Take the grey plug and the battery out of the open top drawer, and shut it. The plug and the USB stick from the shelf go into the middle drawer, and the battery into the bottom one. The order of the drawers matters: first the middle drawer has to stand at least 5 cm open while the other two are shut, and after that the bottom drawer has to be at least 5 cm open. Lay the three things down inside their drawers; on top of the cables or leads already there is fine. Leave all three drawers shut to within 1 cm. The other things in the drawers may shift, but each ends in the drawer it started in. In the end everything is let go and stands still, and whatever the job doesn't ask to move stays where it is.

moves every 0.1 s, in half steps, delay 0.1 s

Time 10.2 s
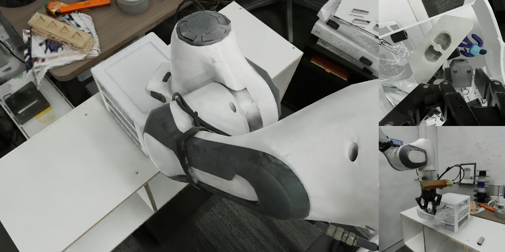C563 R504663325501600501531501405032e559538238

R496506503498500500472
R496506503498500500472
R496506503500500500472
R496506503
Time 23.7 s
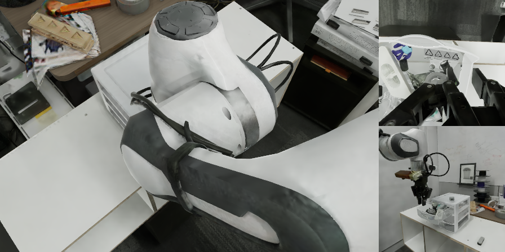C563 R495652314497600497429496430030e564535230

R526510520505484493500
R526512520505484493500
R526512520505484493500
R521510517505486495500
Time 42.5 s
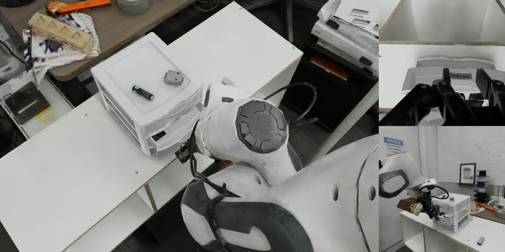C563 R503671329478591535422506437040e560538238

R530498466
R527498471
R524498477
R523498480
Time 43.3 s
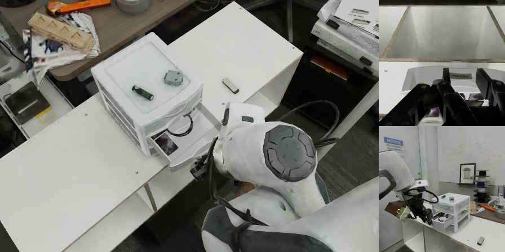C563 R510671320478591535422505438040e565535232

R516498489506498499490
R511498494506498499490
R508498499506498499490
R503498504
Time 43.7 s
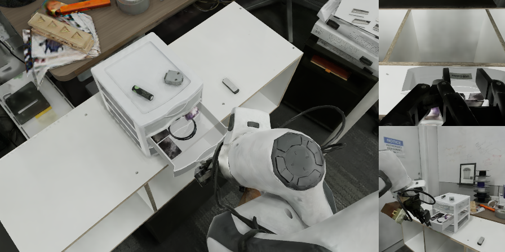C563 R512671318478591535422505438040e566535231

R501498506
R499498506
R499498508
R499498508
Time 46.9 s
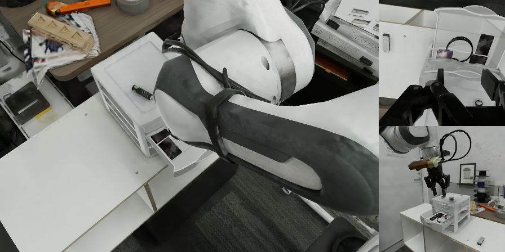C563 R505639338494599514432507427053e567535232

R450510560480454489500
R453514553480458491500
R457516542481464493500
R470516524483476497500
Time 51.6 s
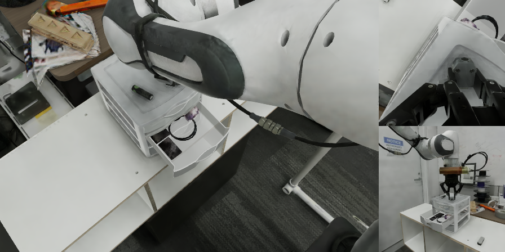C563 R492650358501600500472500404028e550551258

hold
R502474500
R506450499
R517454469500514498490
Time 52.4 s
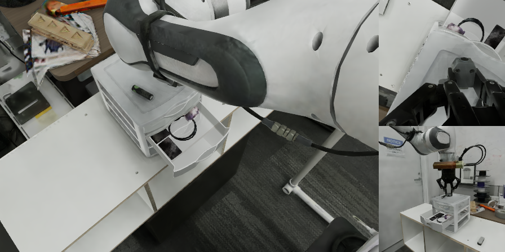C563 R493643352500600500461500408028e554546252

R529500434500530498490
R534498427502534498490
R535498423502538498490
R529498436502532500490
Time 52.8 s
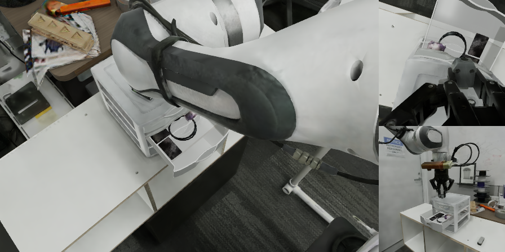C563 R497643341500600499445499417028e558541244

R532496429502534498490
R533496425504538497490
R528496440504530497490
R526514451504524497490
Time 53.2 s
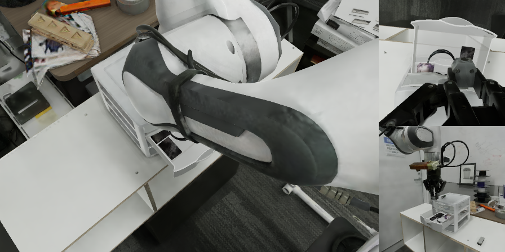C563 R500644330500600498430498429028e562537237

R522534462504522497490
R515562481504516497490
R506582497504508497490
R500576510
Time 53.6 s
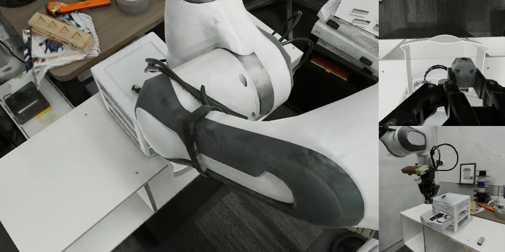C563 R502648324499600498423498436028e565535233

R495582519
R490582524
R488578526
R490560524
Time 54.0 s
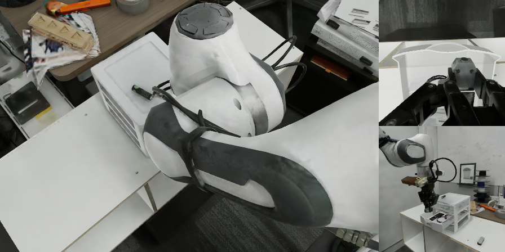C563 R503659323499600499422499438028e562536236

R490552522
R492544522
R491538520
R493542518
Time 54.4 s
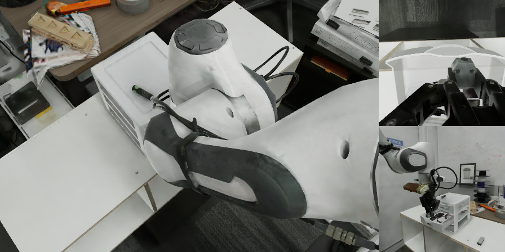C563 R502666324499600500422499438028e559538240

R497550515
R496556513
R498560511497498494490
R498564511497498494490
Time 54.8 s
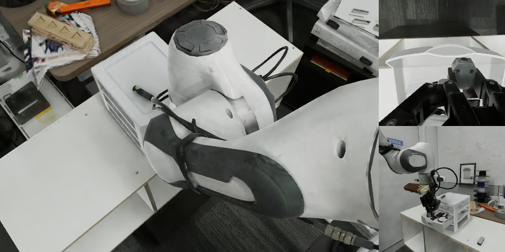C563 R501667325498600501422499438028e559539240

R498562511497498494490
R498556511497498494490
R498552511
R498546511
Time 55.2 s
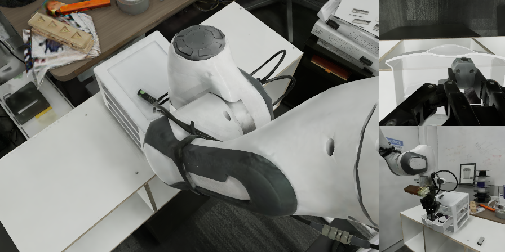C563 R501669325499600500422499438028e558539241

R496544513
R496542513
R496542513
R496540513
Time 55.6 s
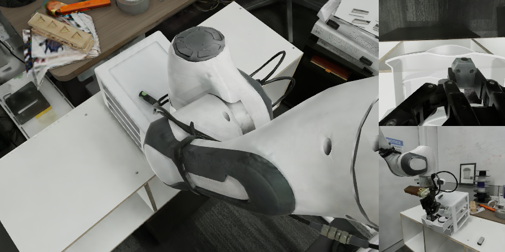C563 R502670325499600500422499438028e558539242

R496540513
R495540515
R495538515
R495538515
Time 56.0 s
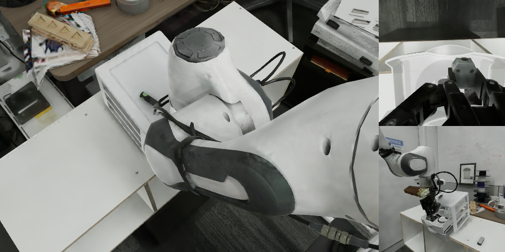C563 R502670324499600500422499438028e558540242

R495538515
R495538515
R495538515
R495538515
R495538515
R495538515
R500500500500500500490
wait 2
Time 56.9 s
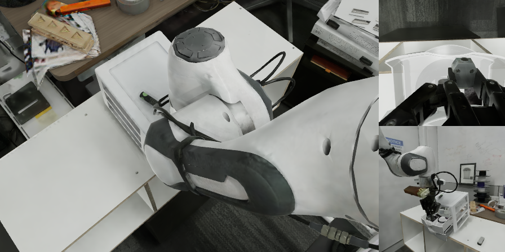C563 R502670324499600500422499438028e558539242

hold
R500506500
R498508502
R498506502
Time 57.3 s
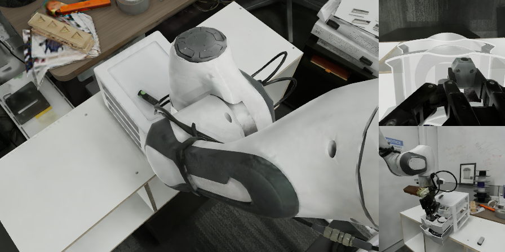C563 R502669324499600500422499438028e558539241

R497506505
R497504505
R495504505
R495504507
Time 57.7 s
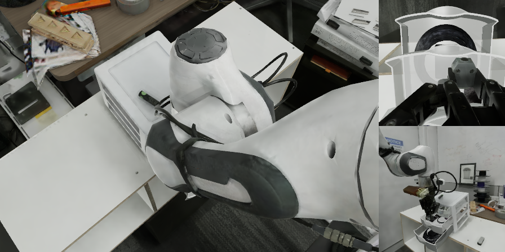C563 R502670324499600500422499438028e558539241

R495502507
R495500507
R495498507
R495498507
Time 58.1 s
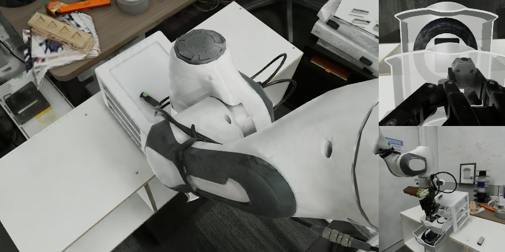C563 R502671324500600500422499438028e558539241

R497498505
R499498504
hold
R502496500
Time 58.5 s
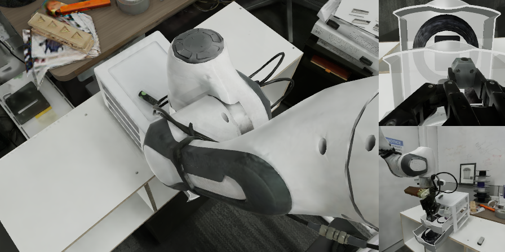C563 R501671325499600500422499438028e557540242

R504496497
R503496495
R503496495
R503496495
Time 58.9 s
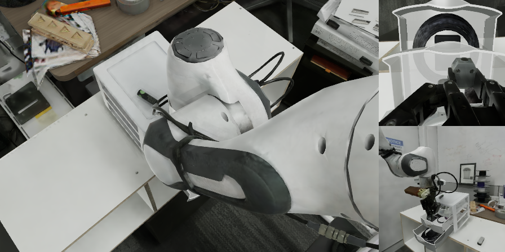C563 R501671325499600500422499438028e557540242

R502494498
R502490500
R500486502
R498484502
R498482502498498498490
R498480500
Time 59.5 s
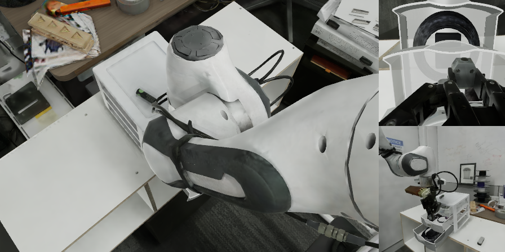C563 R501670326499600501422500438028e557540242

R498480500
R498482500497498496490
R500482498
R500484498497498494490
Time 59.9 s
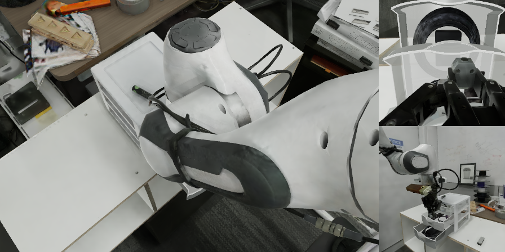C563 R500668327499600500422499438028e557540242

R502486498
R502490498
R504494497
R506496497
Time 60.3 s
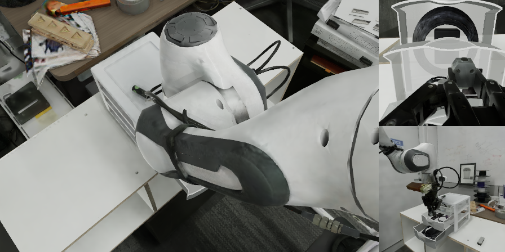C563 R499666327499600500422499437028e557540242

R508496497
R508496497
R506496497
R504496499
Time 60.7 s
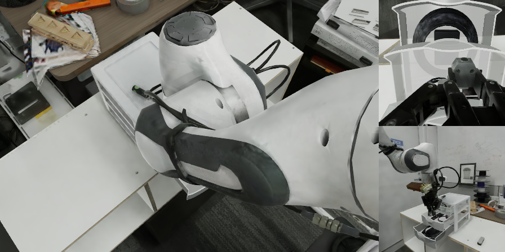C563 R500666327500600499422500437028e557540242

hold
hold
hold
hold
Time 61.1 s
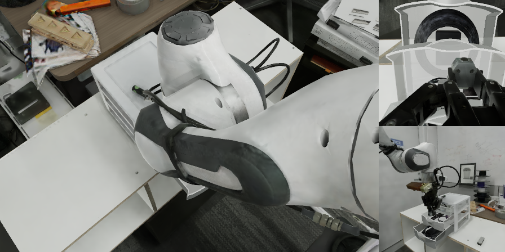C563 R500666327501600499423500437028e557540242

R496500503
R493500507
R488500514
R487502519
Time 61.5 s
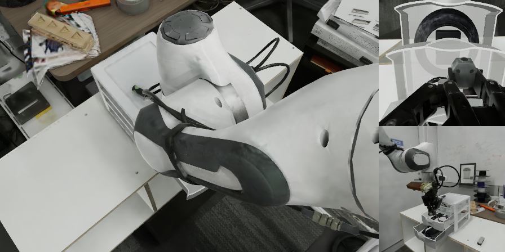C563 R500666327501600499422501437028e557540242

R485506521
R483512521
R485516521
R483518521
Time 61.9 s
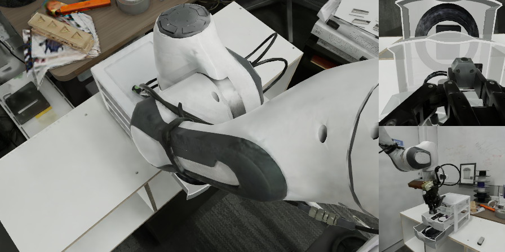C563 R498664329501600500422501437028e557540243

R484520523
R484520523
R487520519
R490520514
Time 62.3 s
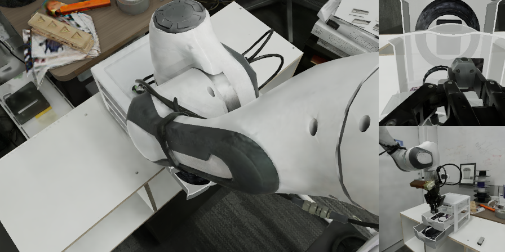C563 R497664331501600500422501437028e556541244

R492520510
R494518509
R493514507
R493508507
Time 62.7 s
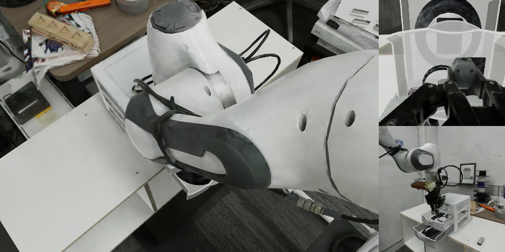C563 R497666331502600499422501437028e555542245

R495502505
R496498503
hold
hold
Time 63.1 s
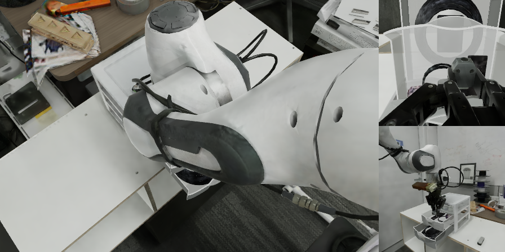C563 R496667333502600499422501437028e554543247

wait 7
R498498502501500504490
R495498505
R497498505
hold
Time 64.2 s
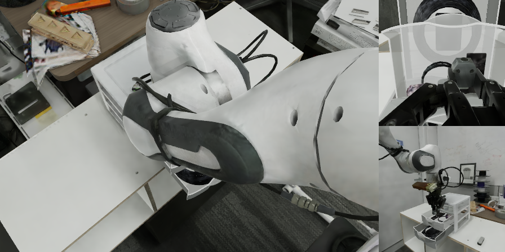C563 R495667333501600499422500438028e554543247

hold
hold
R505502495507498505490
R512504488514498510490
R518506476519498513490
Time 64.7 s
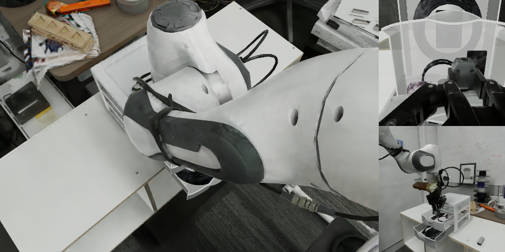C563 R495667334499600501422500438028e554543246

R528506464521498515490
R527506461518498511490
R528510462514498510490
R521514470509498504490
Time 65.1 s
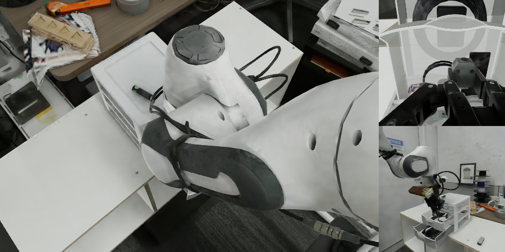C563 R496669332492599511422501438028e556541243

R516516477
R511518484
R508518488
R506520491
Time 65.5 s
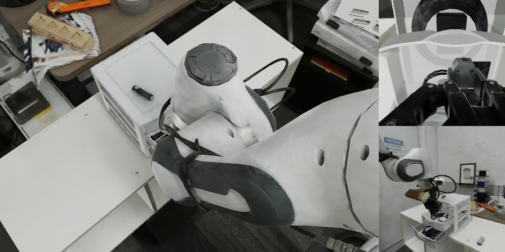C563 R498671330490598514421501438028e557540242

R504522491
R505522493
R503520493
R503516495
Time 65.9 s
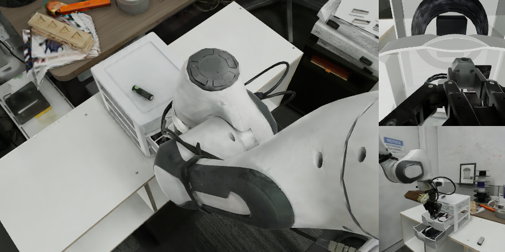C563 R498672330490598515421501438028e557540242

R501514496
R501512496
R501512496
R502510498
R502508498
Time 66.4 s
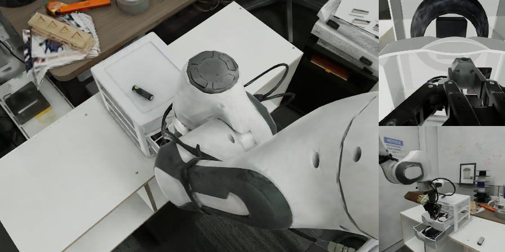C563 R498673329490598514422501438028e557540242

R502504500
hold
hold
hold
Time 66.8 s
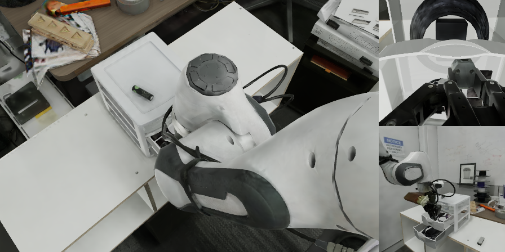C563 R498674329490599514422501437028e557540243

hold
R500498500500500500514
R500498500500500500514
R500498500500500500514
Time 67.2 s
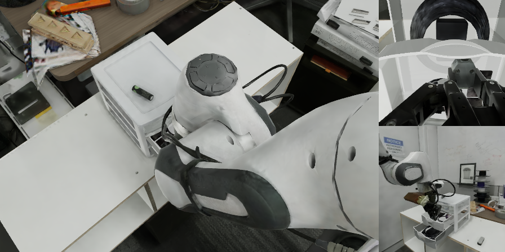C563 R498674329491599514422502437031e557540243

R500498500500500500508
R500466500
R502432500
R514414510498500498500
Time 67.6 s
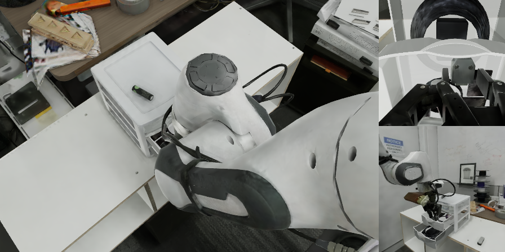C563 R498673329490598515422502437042e557540242

R529406513493500497500
R554430527491500496500
R572458538489500494500
R577482545489500494500
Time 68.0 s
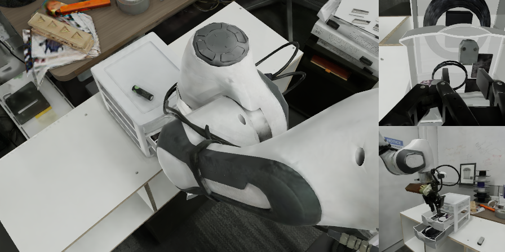C563 R502662333491599514422502437042e561538238

R578496549487500494500
R572500550485500495500
R566502551485500495500
R563504556485500495500
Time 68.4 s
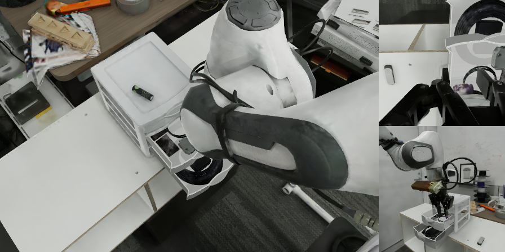C563 R516660340495599511422503437042e564538240

R561506558485500497500
R559506558485500497500
R554514565485500497500
R547520571485500495500
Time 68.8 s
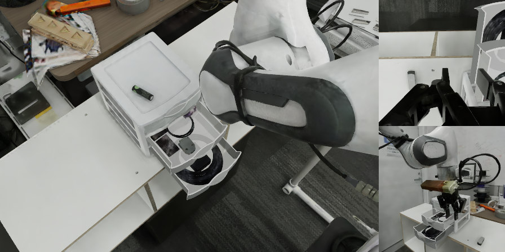C563 R527660349498600506423503437042e564540245

R532522563487500496500
R514536569489502498500
R501548573492502501500
R494548568492500501500
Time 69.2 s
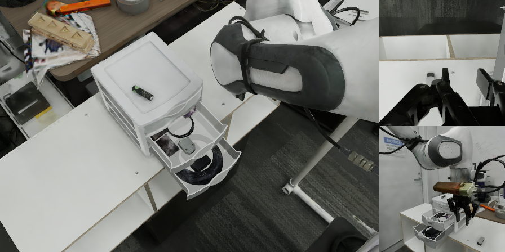C563 R534664358501600503422503437042e563544253

R486556572492500501500
R481558575492500501500
R475558574494500503500
R476546557494500503500
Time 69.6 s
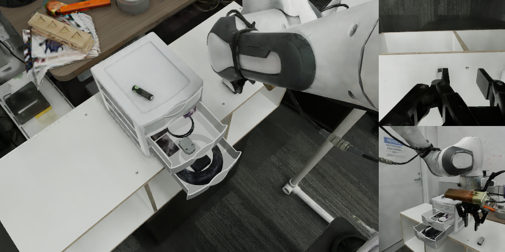C563 R535670366501600502422502437042e560550261

R477540551494500503500
R475532543494500503500
R476528539494500503500
R476524535494500503500
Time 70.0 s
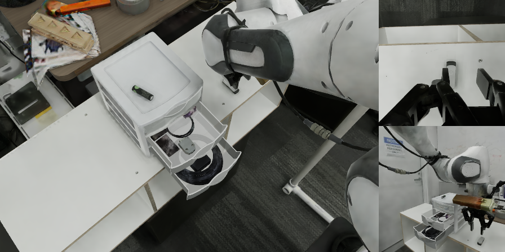C563 R534677375502600502422503438042e557558269

R477522529494500503500
R478518522494500503500
R479516520495500505500
R478514516495500505500
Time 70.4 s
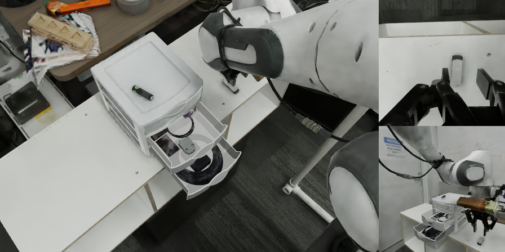C563 R533680379502600502422503437042e556562272

R480514516495500505500
R480514514494500503500
R481510509494500503500
R481506506494500503500
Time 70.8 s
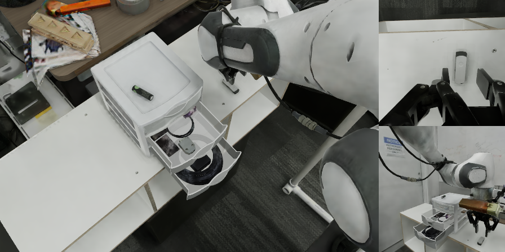C563 R532682381502600502422503438042e556564274

R482504501494500503500
R484502499495500505500
R483500497495500505500
R483500497495500505500
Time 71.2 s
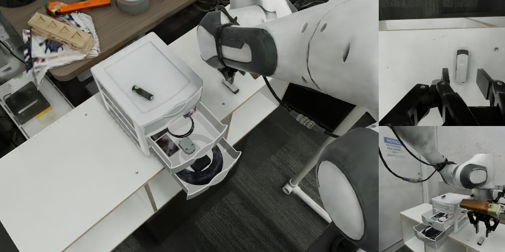C563 R532683382502600502422503438042e555565275

R486500499
R490502500
R496502501
hold
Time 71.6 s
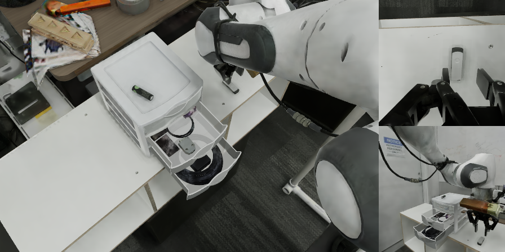C563 R530683382500600500422500438042e555566276

hold
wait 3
R502524502500498498500
R503548504
R503556504
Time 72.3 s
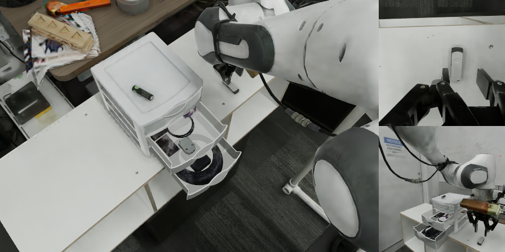C563 R530684381500600499422500437042e555567276

R501556506
R498546511
R496538513
R496524513
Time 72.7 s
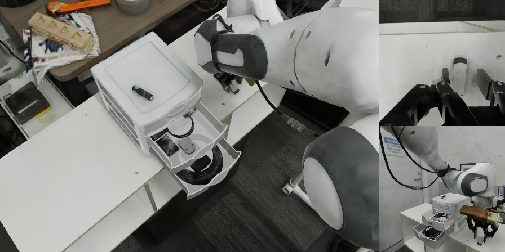C563 R531692380501600497422499437042e554571278

R496512513
R496506511
R496502511
R496502509504500501460
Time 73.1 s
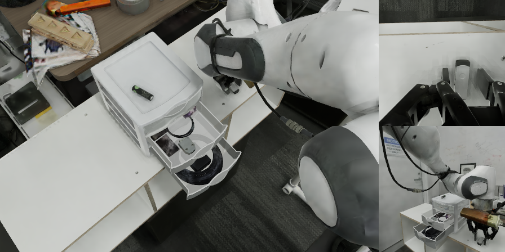C563 R531694381502600497422500437042e554572279

R496502509504500501460
R495502507502500502460
R497502505502500502470
R498502502502500502479
